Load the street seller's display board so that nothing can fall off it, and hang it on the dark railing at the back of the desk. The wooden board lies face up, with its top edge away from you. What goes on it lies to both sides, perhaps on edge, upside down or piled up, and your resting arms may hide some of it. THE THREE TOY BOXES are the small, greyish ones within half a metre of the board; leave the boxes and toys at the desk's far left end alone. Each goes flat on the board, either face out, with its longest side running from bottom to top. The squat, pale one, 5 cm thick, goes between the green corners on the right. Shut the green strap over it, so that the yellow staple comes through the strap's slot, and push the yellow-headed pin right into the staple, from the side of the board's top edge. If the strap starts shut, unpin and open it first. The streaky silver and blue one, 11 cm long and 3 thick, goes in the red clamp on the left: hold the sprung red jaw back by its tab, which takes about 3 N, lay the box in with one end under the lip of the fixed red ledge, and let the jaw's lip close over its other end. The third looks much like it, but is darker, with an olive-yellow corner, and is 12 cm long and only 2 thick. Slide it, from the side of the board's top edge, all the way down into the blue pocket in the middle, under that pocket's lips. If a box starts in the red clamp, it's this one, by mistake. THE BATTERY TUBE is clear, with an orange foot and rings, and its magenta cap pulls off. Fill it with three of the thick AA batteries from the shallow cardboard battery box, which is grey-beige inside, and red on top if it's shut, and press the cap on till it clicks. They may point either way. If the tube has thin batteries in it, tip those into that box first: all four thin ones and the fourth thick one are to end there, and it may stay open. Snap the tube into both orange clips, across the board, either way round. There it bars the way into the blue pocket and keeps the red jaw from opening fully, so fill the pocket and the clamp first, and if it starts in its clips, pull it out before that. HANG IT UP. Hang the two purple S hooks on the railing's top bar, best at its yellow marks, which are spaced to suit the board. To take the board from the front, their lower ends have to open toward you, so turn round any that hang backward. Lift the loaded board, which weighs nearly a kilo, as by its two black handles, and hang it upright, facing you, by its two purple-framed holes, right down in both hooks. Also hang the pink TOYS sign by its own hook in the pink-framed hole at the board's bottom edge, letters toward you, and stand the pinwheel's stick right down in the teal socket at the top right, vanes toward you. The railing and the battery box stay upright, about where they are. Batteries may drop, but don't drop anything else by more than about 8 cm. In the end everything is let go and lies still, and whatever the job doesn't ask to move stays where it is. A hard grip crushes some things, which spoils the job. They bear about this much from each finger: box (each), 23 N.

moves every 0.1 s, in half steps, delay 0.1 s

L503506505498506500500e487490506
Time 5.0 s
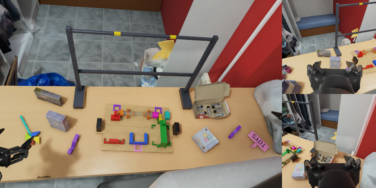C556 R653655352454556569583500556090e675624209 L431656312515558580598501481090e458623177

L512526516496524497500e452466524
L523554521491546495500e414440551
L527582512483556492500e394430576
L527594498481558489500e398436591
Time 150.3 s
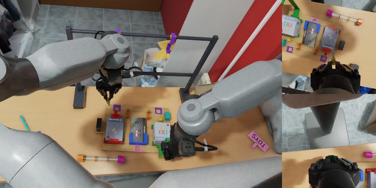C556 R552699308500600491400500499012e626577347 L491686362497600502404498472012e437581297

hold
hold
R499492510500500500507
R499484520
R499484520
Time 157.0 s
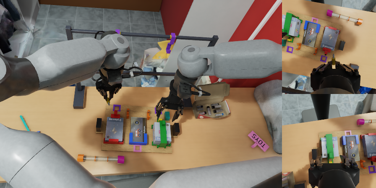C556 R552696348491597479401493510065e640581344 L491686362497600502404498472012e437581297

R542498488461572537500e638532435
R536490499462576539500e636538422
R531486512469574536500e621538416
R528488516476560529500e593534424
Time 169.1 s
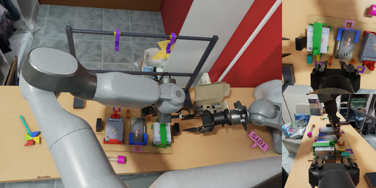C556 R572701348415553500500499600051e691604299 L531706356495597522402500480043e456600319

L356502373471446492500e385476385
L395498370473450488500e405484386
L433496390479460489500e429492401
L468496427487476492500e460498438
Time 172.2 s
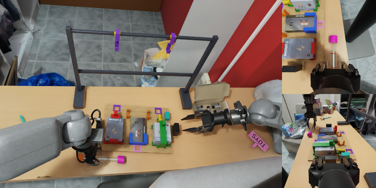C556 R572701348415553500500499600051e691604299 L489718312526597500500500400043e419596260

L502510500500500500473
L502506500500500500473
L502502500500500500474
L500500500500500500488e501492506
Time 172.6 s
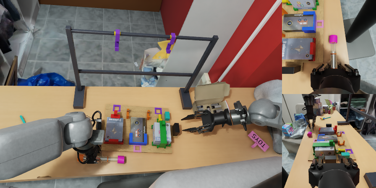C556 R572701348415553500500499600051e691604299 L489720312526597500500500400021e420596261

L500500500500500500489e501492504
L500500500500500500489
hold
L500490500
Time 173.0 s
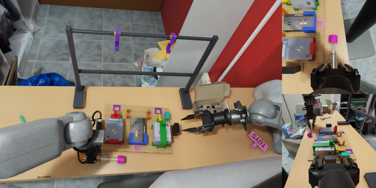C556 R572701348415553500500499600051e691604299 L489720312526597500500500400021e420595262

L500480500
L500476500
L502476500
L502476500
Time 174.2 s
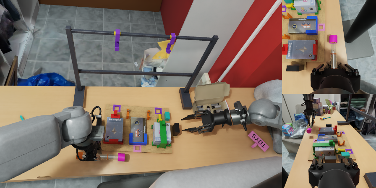C556 R572701348415553500500499600051e691604299 L489712312526597500500500400021e419594258

L511496506501498494490e500500500
L539486524501492482490e501500510
L568470548500484472490e503502525
L585456570501480464490e505504535
L590448581502478460490e505506535
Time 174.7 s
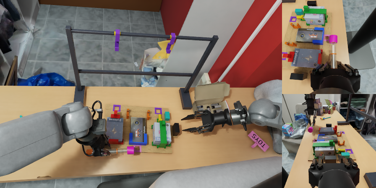C556 R572701348415553500500499600051e691604299 L504706320545589503510498401021e420594261

L572450577503480466490e506506531
L545466555503486478490e503504521
L515486524501494492490e501502508
L501498506
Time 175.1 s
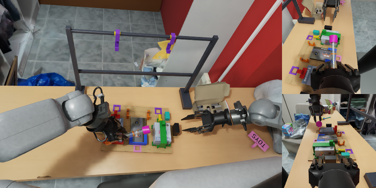C556 R572701348415553500500499600051e691604299 L515698330559580509520497402021e420595265

hold
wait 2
L511498510499498496490e502500512
L544490532500496484490e509504538
L586478565504494468490e517512569
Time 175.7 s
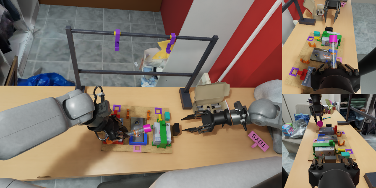C556 R572701348415553500500499600051e691604299 L517698332562578509521495402021e421595269

L620464592504488454490e527524593
L638454612504482446490e536540604
L638448622502476444490e544554601
L623448618499472447490e546562587
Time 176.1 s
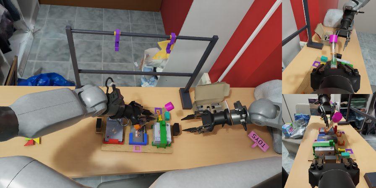C556 R572701348415553500500499600051e691604299 L544688352584551519529489405021e427601286

L591456598500474458490e540556564
L552474564500482472490e527538538
L516492527499492490490e510516514
L501502508
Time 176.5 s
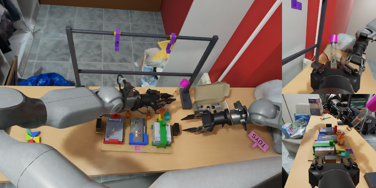C556 R572701348415553500500499600051e691604299 L561680369591527533539479410021e434610298

hold
hold
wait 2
R494486503504492501500e497496508
R477450509518472499500e488484525
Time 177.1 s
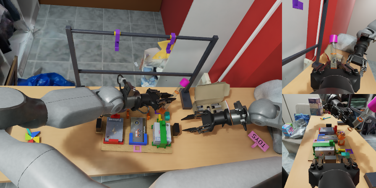C556 R572700347415553498497499600051e690603301 L561680369590527533539479410021e434610298

R460408523539448493500e477464547
R459378533556428488500e465442560
R476366541566418475500e455420562
R502368555572420462500e450402552
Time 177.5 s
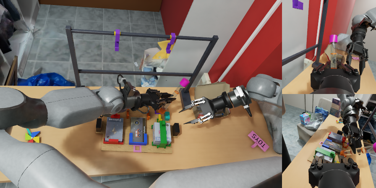C556 R567683349424562481457475587051e686596307 L561680369590527533539479410021e434610298

R523368568573430456500e449392535
R538374576567444453500e453394516
R537388570556460459500e461412505
R522422547536478475500e474442498
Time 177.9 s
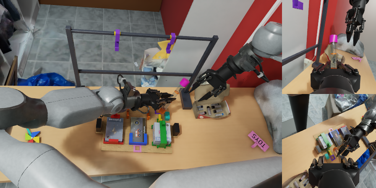C556 R575657363461592491413467536051e677577313 L561680369590527533539479410021e434610298

R507466519514492490500e488474498
R501492506
hold
hold
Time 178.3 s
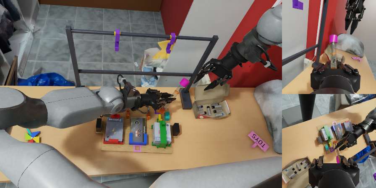C556 R576653365465594496411468532051e674571314 L561680369590527533539479410021e434610298

hold
R486506530504496501500e481492520
R456520581512488500500e444482555
R447528588512488498500e430484565
R468520540505494497500e456492540
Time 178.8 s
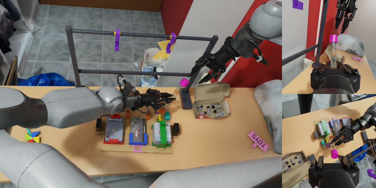C556 R570655375465594500409466525051e670570318 L561680369590527533539479410021e434610298

R489508509
hold
hold
hold
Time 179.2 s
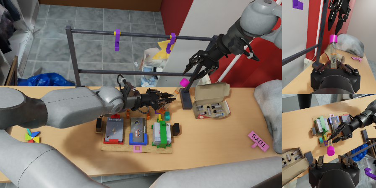C556 R568656379466594500409467523051e665568323 L561680369590527533539479410021e434610298

hold
R497504494495510495500
R493508489489520490500
R493508489491516491500
R495506493495512493500
R495506493495512493500
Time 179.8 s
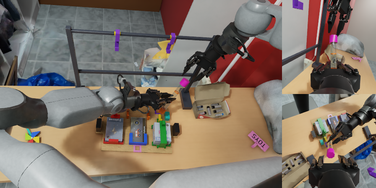C556 R567658377470596498411473536051e661566324 L561680369590527533539479410021e434610298

R495508491495512493500
R497506494497508495500
R499506496
R498508498
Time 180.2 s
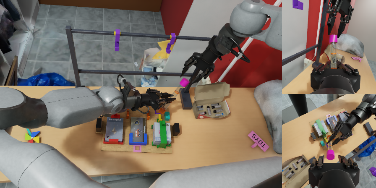C556 R566659376474596497412477543051e659565326 L561680369590527533539479410021e434610298

R498512498
R500514498e492492501
R500512498e492492501
R500506498
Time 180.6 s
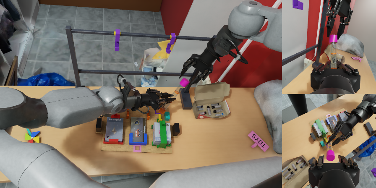C556 R565661376474596497412477543051e658564326 L561680369590527533539479410021e434610298

R498506498
R498508498
R498512498
R500512498
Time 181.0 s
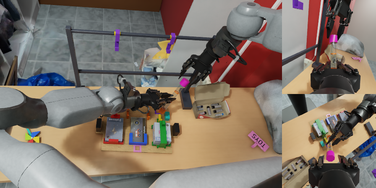C556 R565662376473596497413477543051e657564326 L561680369590527533539479410021e434610298

R501512496
R500510498
R500508498498500500468
R500504498498500500468
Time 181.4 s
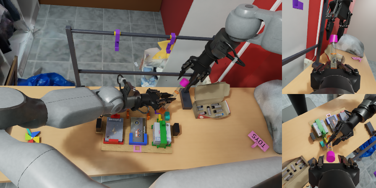C556 R564663376474596497412477543041e657564327 L561680369590527533539479410021e434610298

R502502498500500500478
R500500500500500500490
R500500498500500500490
R500500500500500500490
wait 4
R504494503
R505488505
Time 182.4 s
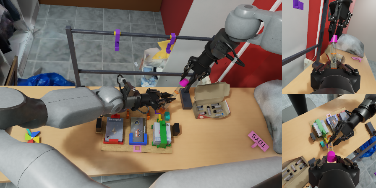C556 R564663375474596497412478542029e657564327 L561680369590527533539479410021e434610298

R507482509
R509480511
R510480514 L496504499
R510478516 L494508499
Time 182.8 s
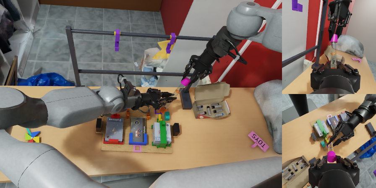C556 R565662375474596496412478542029e657564326 L561679369591526533539480410021e434610298

R511474520 L494510499
R513472522 L492514499
R509478521 L490518497
R507484519 L490524497
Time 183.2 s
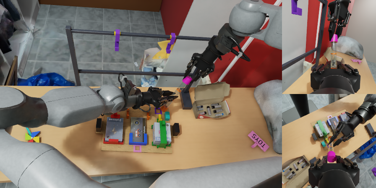C556 R566659376474596495412478542029e658564326 L562676370591525533538480410021e434610298

R507486519 L489526494495500503490
R507486519 L489526494495500503490
R507486519 L488526496495498503490
R505486519 L491526495495498503490
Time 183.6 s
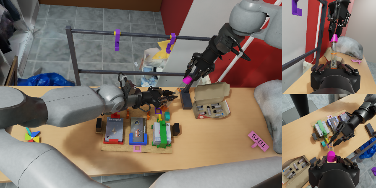C556 R567659376474596495412478542029e658564326 L562677370591525533538480410021e434610298

R501490510 L494514497
L501492504
L501492504
L501494504
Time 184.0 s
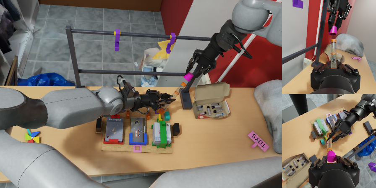C556 R567657378474596497412477543029e658563325 L561680369591527533539479410021e434611298

L499496504
hold
hold
hold
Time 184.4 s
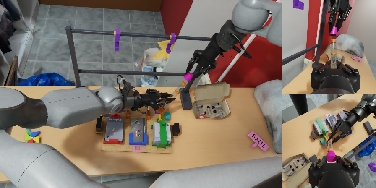C556 R567657378474596497412477543029e659564324 L561680369590527533539479410021e434611298

R520504499506502497490e522506487
R555506498523508493490e560520460
R555500494527508496490e571526451
R524494487512502500490e540518471
R503494494
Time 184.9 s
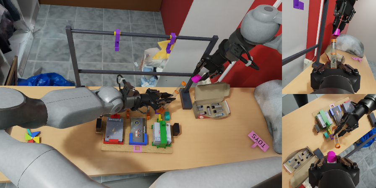C556 R576658378478597511413476543029e667566319 L561680369590527533539479410021e434611298

hold
hold
hold
R504512501500500498490e499504504
R514540500501500490490e494510513
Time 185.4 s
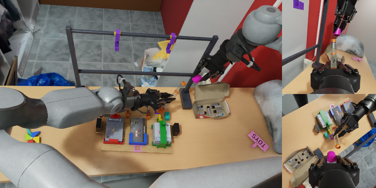C556 R576658378479597512413476543029e667568320 L561680369591527533539479410021e434611298

R525580495503500480490e486518528
R532612488506496473490e476526541
R533632478506490469490e471536548
R530640470508486469490e466546554
